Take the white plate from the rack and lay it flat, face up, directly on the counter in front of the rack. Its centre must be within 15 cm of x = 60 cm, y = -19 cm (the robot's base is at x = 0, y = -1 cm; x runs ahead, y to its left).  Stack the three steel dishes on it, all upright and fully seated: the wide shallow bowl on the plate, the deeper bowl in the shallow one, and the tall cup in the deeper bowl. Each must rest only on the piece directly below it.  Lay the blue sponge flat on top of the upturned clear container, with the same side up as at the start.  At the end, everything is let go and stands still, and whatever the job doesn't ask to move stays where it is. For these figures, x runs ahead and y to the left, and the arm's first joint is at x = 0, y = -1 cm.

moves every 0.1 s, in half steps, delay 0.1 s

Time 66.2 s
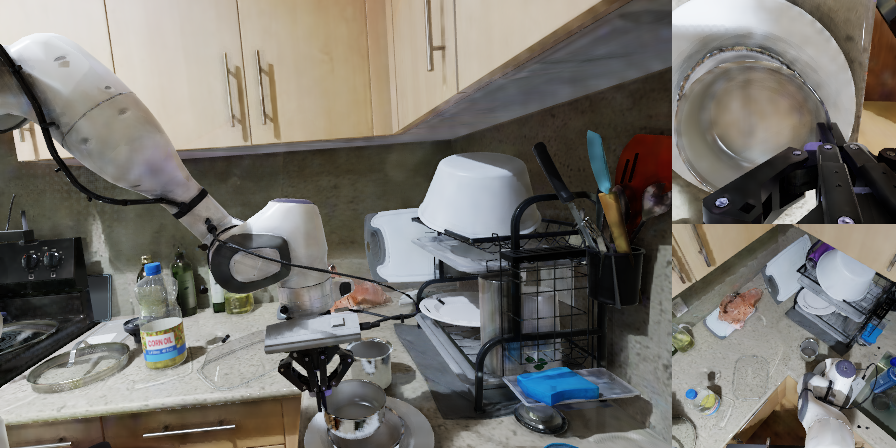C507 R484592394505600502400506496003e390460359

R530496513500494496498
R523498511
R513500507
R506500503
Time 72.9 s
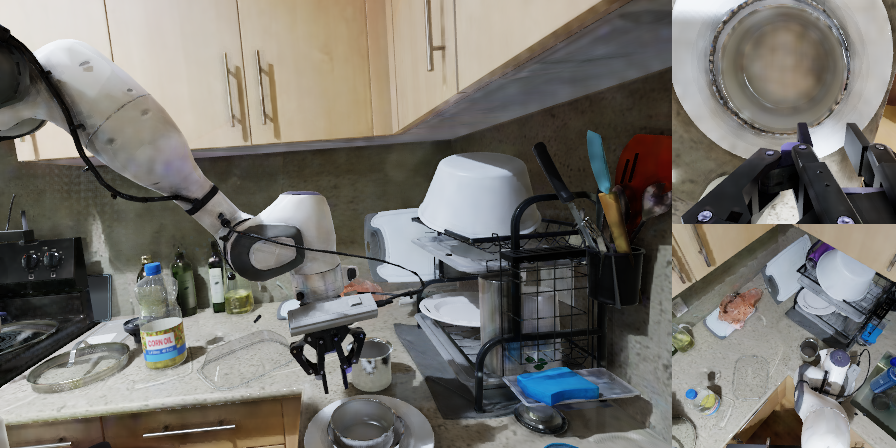C507 R491588407509600503403510478031e394461364

R559492701498410500500e582548583
R546506660498430502500e575546572
R535516599498456504500e560538552
R528520549501478506500
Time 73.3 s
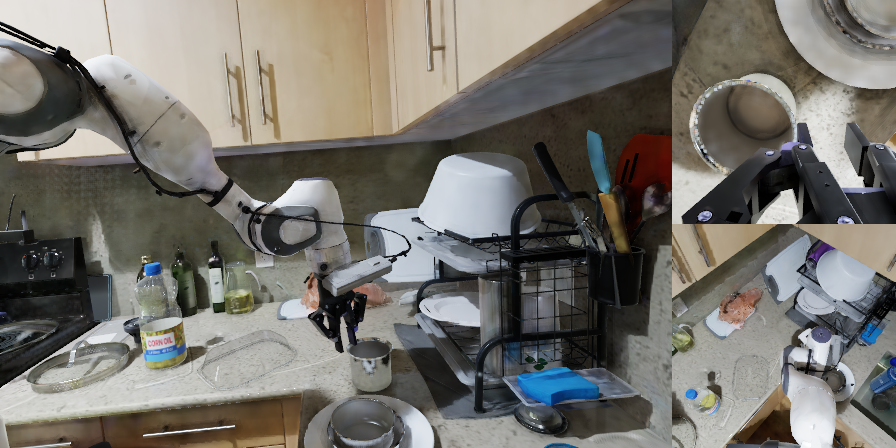C507 R496584433511599506420513441031e400465371

R521518522501490508500
R516514514501494508500
R512510513501496506500
R512510513503496506500
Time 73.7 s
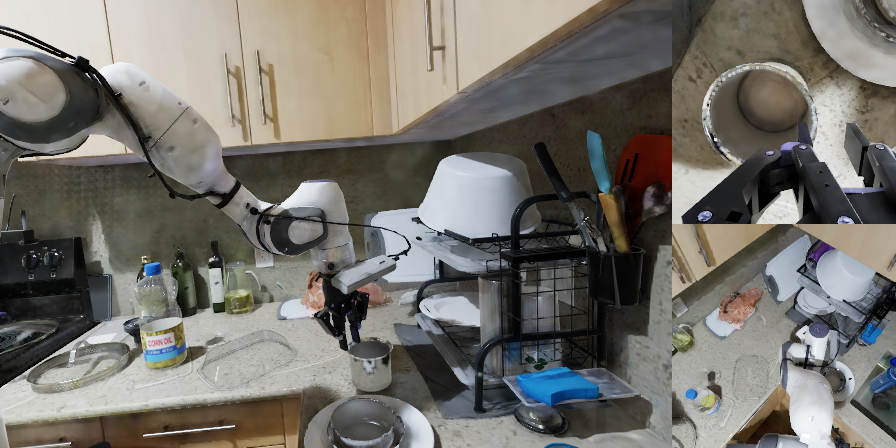C507 R498585435511599505423512437031e403466374

R510512513503498506500
R505510509
R503506508
R500502504
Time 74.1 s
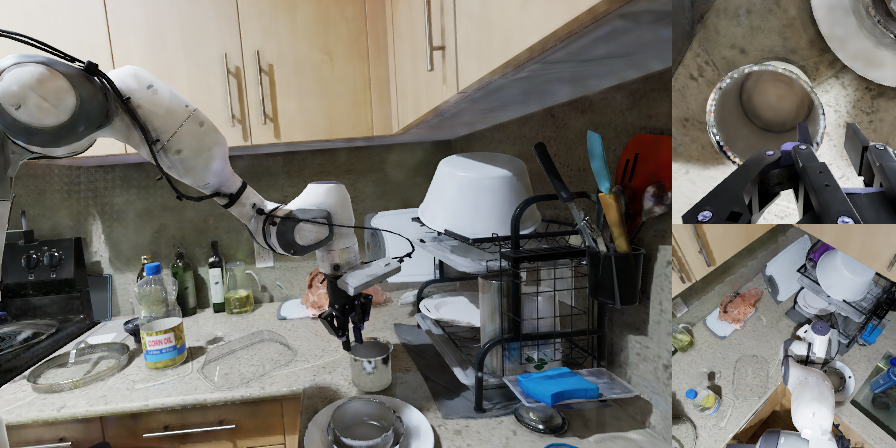C507 R499586437508599506424510436031e405468375

hold
R496496500
R496496498
R496498498
R496498496
R496498496
R496498496
R496498496
R496498496
R496498496
R496498496
R496498496
R496498496
R496500496
